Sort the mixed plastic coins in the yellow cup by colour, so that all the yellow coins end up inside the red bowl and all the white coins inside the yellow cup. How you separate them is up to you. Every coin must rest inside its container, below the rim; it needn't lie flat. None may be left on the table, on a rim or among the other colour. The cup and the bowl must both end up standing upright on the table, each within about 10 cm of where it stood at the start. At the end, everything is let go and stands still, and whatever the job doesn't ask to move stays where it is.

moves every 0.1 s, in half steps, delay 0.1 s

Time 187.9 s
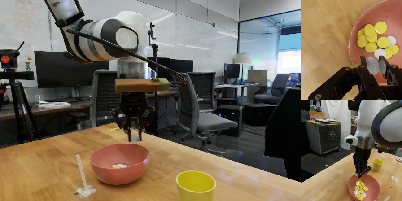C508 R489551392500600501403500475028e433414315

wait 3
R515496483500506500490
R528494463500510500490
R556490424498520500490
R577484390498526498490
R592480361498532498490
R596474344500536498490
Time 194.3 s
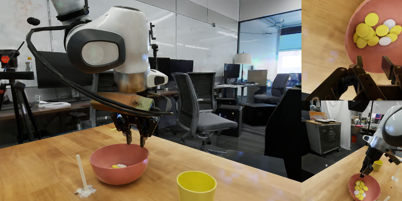C508 R487552392501595532406490532039e433411309

R456516550511516502500
R474508525506510501500
R488504510504508499500
R494500503502506500500
R496498499
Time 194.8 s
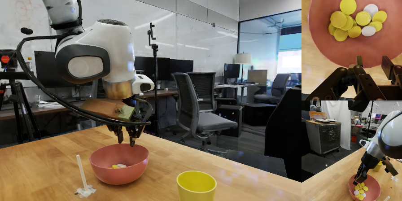C508 R483555398502593536408488537039e434413312

R494498499
R494498499
R494498499
R495500497
R497500496
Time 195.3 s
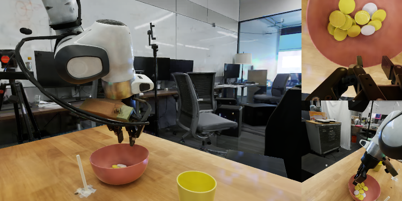C508 R482554399503593537408488538039e434414312

R499498496
hold
hold
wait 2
R496514503506500497500
R496526503509500494500
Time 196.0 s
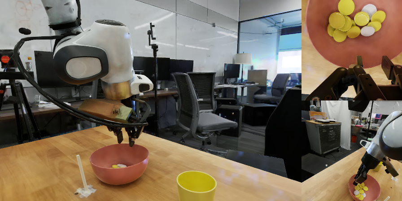C508 R482554399504592538409488539039e436414311

R494538503511498494500
R496546503510496496500
R501544504510496496500
R503536508508498497500
R504530510506498497500
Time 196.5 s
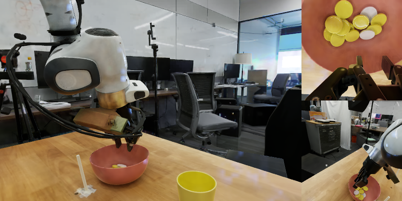C508 R481559398506590543409488539039e441417310

R504528512
R503526516
R505524517
R507520517
R509516517
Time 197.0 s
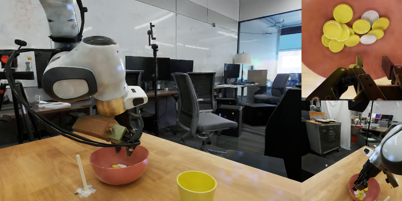C508 R480563399507590543409488539039e445420310

R509512515
R509510515
R508510513
R506510513
R506510511
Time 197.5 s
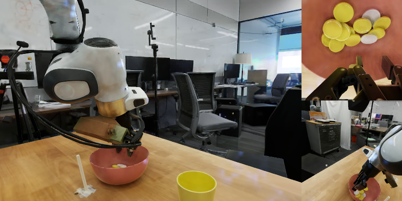C508 R481563400507590544408488538039e446422310

R504508510
R503506506
hold
hold
R501500496
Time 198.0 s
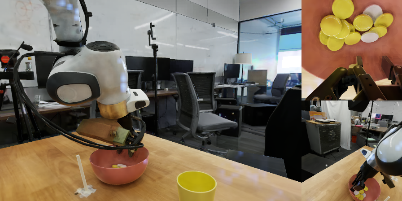C508 R481564401506589544408488537039e447423311

R501498496
R501498496
R499498496
R500496498
R500496498
R500496498
R500496498
R500496498
R500496498
R500496498
R498498498
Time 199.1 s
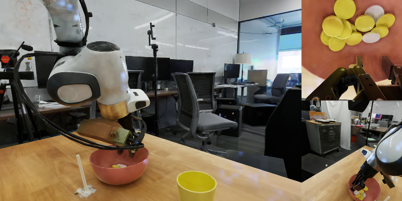C508 R482564401507589544408488538039e447423311

R497498496
R495500497
R495500497
R492510491
R490520488
R492520489
R494524489
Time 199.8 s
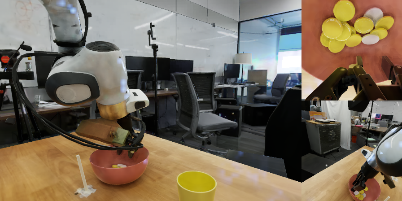C508 R480565399507590543408489537039e447423311

R494526491
R497528492
R497524496
R496522499
R496522501
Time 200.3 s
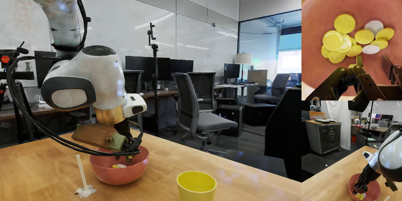C508 R480568397507590542408489539039e448424311

R494524501
R494524501
R497518505
R497512507
R499510508
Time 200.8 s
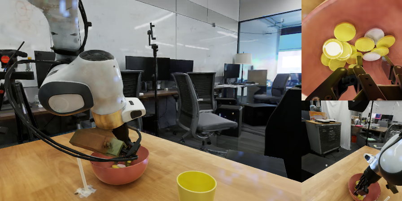C508 R479570396507590542409489539039e450426311

R499510508
R499510508
R499510508
R499510506
R501508504
R500508502
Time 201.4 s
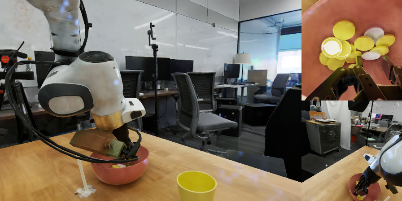C508 R479570397507590544408489538039e451427310

R500508500
R500508500
R500508500
R500508500
R500510500498500502461
R500510500498500502461
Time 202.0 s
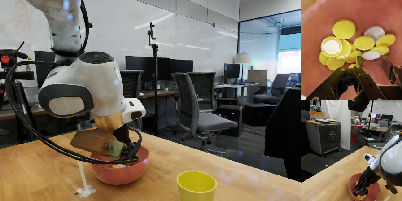C508 R479570397507589544408489538031e452428309

R498510502498500502463
R500510502498500502474
R498508500498498502484
R496506501498498500493
R494484489
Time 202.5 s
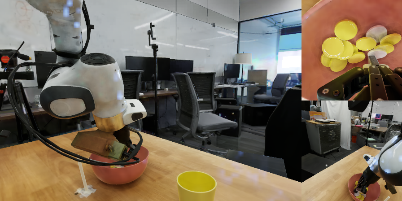C508 R480571397507589544408488538000e452426308

R492462479
R494428463
R493396448
R503390455488500502500
R504406463486500502500
R508418476476502502500
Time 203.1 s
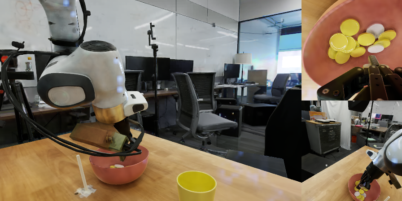C508 R481562392505591541408489536000e444420308

R500432490480504501500
R509440505472506503500
R512444512474508504500
R530446519463508506500
R538446524459510507500
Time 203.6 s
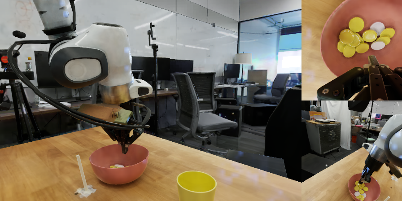C508 R484557391503597522408494538000e431413315

R545448527454510506500
R541454528462510504500
R535466529470510503500
R524482522480508501500
R515488516488508500500
